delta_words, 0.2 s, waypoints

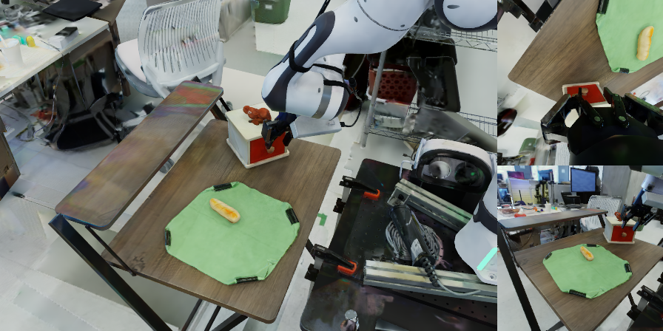R 79 762 962, -29 94 18, -88 -18 -45, 54. Camera 874, 0 66 75, 100 0 0

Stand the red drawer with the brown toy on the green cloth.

R right 4 up 5 away 2 cw 1 tipleft 1 close 1
